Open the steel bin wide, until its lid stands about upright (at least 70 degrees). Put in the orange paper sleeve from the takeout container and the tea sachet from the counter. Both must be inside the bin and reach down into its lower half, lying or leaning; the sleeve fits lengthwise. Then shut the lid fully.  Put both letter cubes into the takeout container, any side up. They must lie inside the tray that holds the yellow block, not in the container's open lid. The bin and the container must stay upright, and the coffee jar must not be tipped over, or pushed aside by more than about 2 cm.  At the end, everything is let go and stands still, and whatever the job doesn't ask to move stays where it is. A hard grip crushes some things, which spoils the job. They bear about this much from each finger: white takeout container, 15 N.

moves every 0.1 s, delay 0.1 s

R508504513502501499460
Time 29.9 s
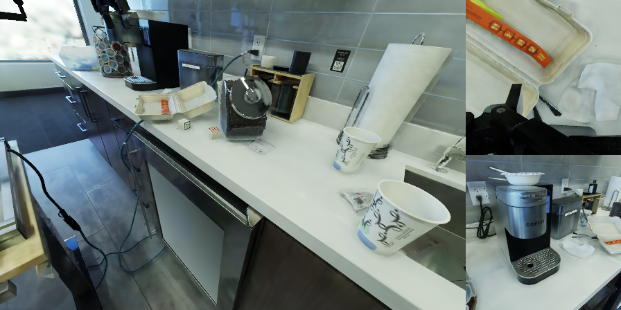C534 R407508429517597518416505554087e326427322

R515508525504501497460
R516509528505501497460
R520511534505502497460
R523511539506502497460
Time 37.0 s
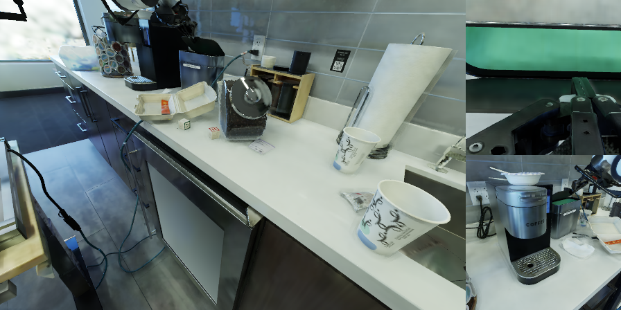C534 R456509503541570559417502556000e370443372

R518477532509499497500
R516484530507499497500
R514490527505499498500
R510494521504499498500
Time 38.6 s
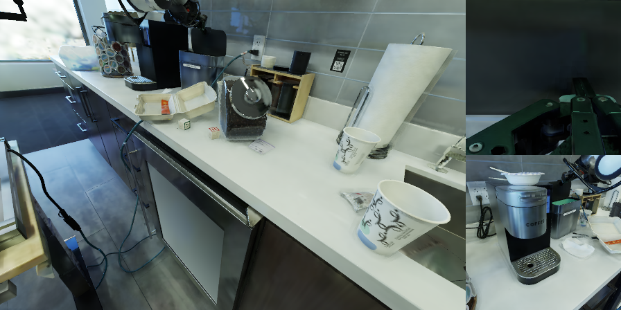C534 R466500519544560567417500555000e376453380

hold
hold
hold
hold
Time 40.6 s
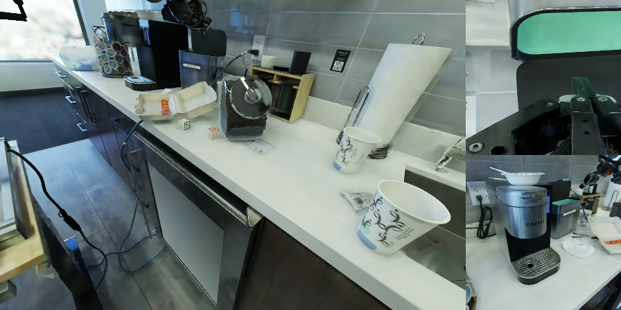C534 R469504488530566569413488548000e377441358

R488508450495498502500
R490509448495498501500
R491510447494498501500
R492511444494498501500
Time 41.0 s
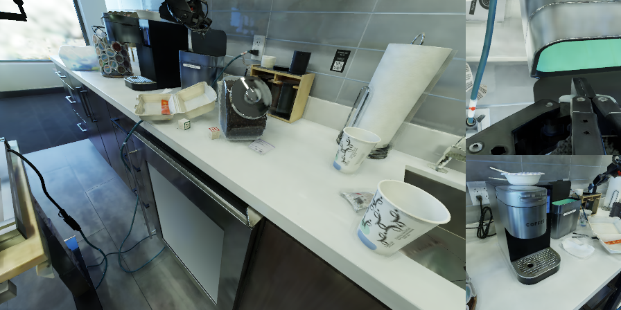C534 R470506476525568569412486546000e375438351

R492510451494499500500
R494510450494499500500
R494511449494499500500
R495513444494498501500
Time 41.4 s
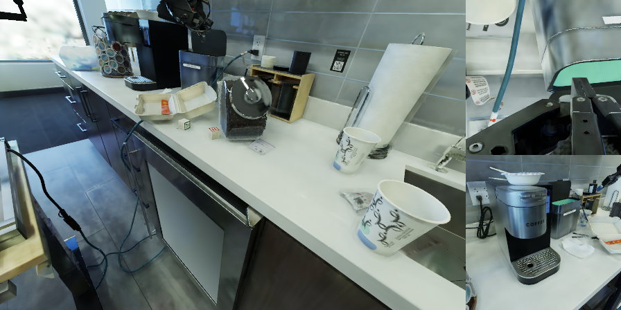C534 R471507465523569569412485545000e372435348

R495512451494499500500
R497512450494499500500
R498513449493499500500
R499514445493499500500
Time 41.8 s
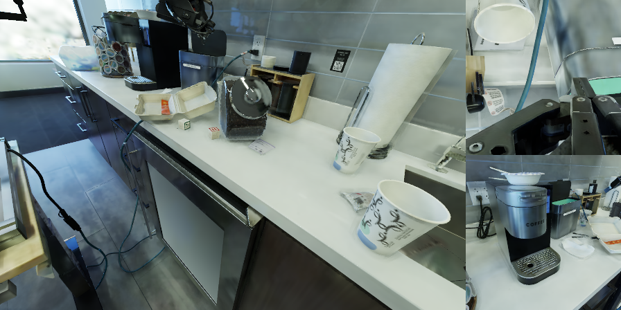C534 R473509452519571568411484542000e368433345

R498513452493500500500
R500514450493500499500
R501514449493500499500
R503515444493500499500
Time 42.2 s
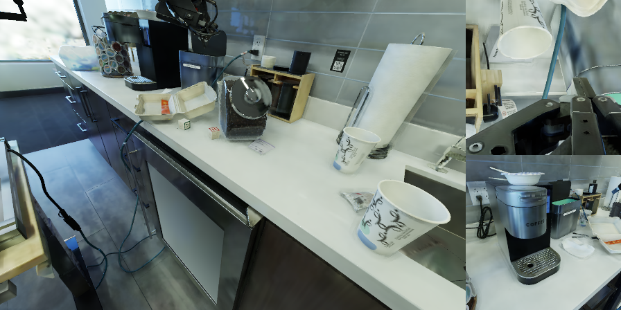C534 R476511441517572567410484541000e366432343

R501514451494501500500
R502514450494501500500
R503515450493500499500
R505516446493500499500
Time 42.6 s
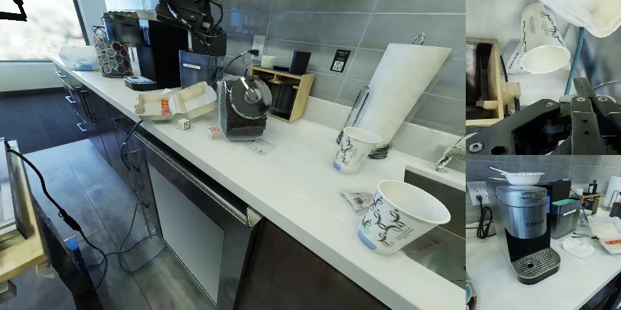C534 R479513431517574566410485540000e365432341

R502514453493500499500
R503514452493500499500
R505515452493500499500
R507516448492500499500
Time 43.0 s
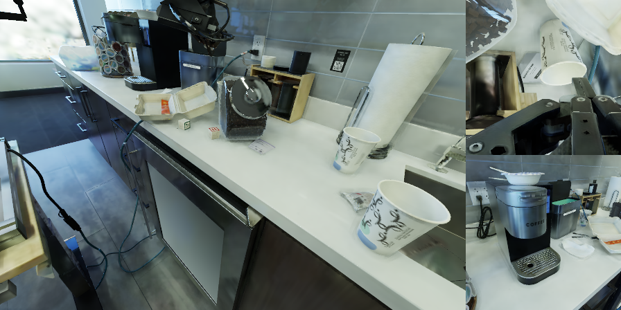C534 R484515418517575564409487539000e366432339

R505515455493500499500
R507516454492500499500
R509517454492499499500
R512518451492499499500
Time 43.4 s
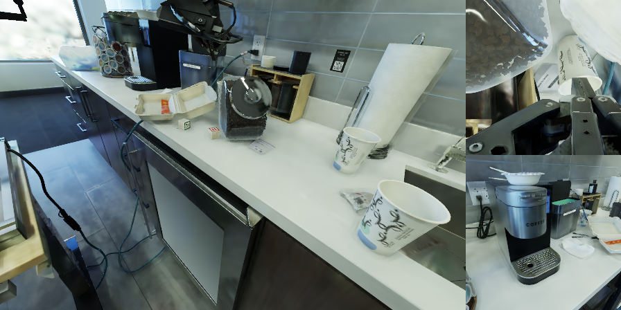C534 R488517406518576562409489540000e367432337

R510516459494499500500
R513517459494499500500
R516518459494498499500
R520519455494497499500
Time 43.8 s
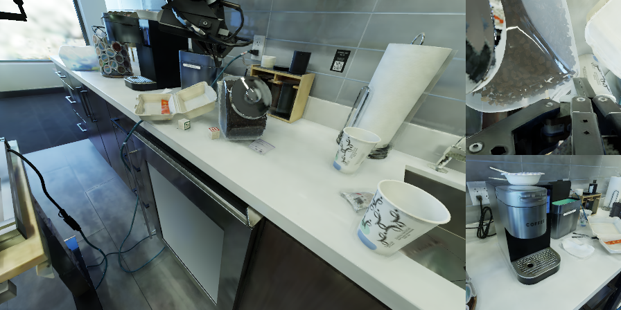C534 R492520395519578559408492539000e369432335

R516516463495498499500
R518518463495497500500
R520520463495497500500
R523522460495496499500
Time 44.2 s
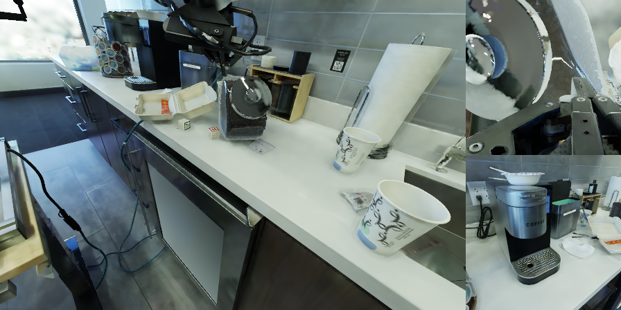C534 R497524385519580557408495538000e373435332

R519519466496497500500
R521522468496496500500
R523524469496495500500
R527526468496494499500
